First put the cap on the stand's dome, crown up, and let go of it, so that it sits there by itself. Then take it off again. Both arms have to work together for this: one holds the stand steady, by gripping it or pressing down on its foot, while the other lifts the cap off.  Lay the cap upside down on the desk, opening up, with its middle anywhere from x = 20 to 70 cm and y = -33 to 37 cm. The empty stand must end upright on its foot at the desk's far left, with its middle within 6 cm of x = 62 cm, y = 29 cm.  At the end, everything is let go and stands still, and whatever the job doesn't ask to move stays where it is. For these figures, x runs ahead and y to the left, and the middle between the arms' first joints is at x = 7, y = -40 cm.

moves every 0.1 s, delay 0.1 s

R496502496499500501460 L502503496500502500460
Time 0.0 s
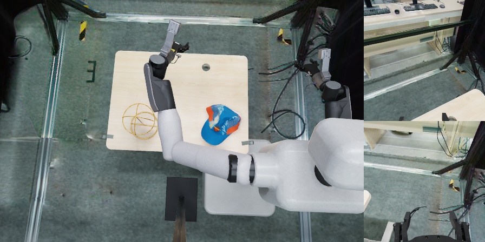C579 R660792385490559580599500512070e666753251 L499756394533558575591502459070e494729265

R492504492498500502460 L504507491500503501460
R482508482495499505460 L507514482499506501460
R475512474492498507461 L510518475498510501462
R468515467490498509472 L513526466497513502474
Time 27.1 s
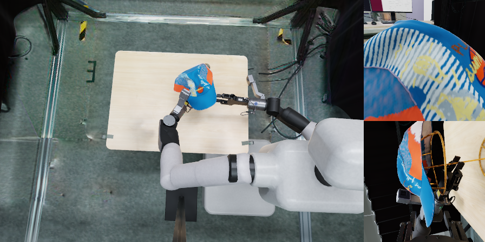C579 R542780330402509516507599486050e663750266 L520806354551533580585500447025e493732241

R490500502 L499499499
R494500501 L499498499
R497501502501500500460 L499499499500500500474
R498500501501500500460 L500499499500500500474
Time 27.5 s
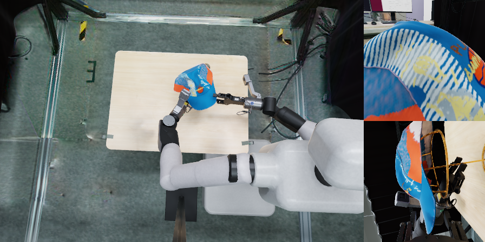C579 R539780331402509516507599486044e660749267 L520805354551533580585500447020e493731240

R499500501501500500462 L500500500500500500487
R499500500501500500481
R499500500500500500494
R499500501500500500494
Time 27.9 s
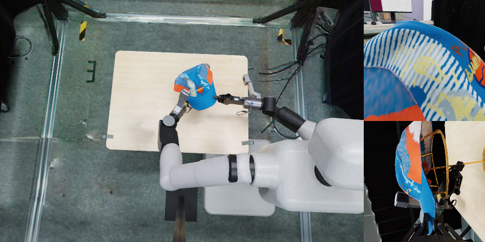C579 R539780331402509516506599487007e659749267 L520805354551533580584500446004e493731240

R500500501500500500494
R500498500
R501496500500500501494
R502489501501500503494
R504484503501500505494e507498504
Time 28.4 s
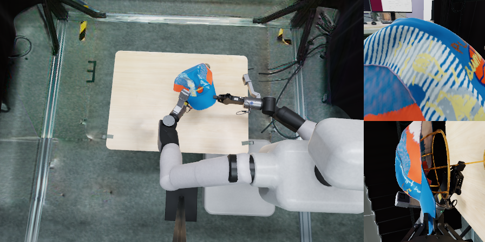C579 R538779331402508516506599487007e659749267 L520805354551533580584500446004e493731240

R507477505501500506494e510497504
R509473506501500506494
R513467509501500506494
R517465511501500505494
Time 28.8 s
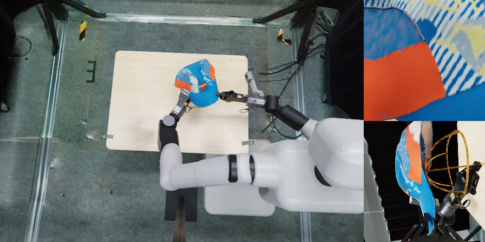C579 R541770332401500515498599488007e663749268 L520805354551533580584500446004e493731240

R525466513501501504494
R530467513501501504494
R537475511
R541481508
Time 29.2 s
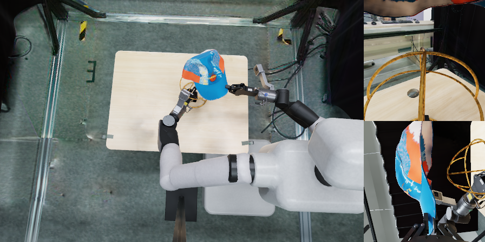C579 R551756337401493516492599489007e670747268 L520805354551533580584500446004e493731240

R546489506
R549495503501500499494
R545501501
R540503500500501498494e522494487
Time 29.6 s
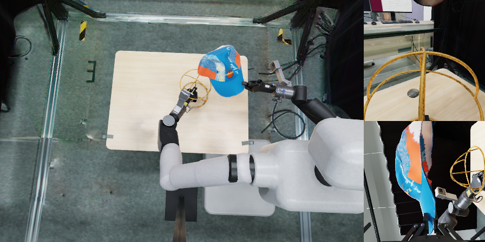C579 R569752339401494515492599490007e682744265 L520805354551533580584500446004e493731240

R528503499e514497489
R519501500
R509500499
R504499500
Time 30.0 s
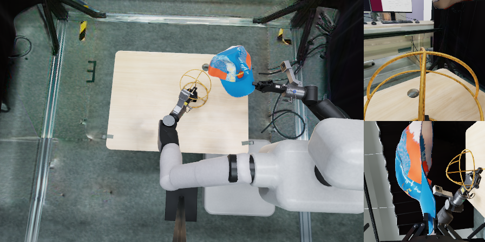C579 R579753339401496516494599490007e688743262 L520805354551533580584500446004e493731240

hold
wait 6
R500502500504500499494 L500497500
R500504500509501498494 L500494500
R500510503520503495494 L495490502500498500497
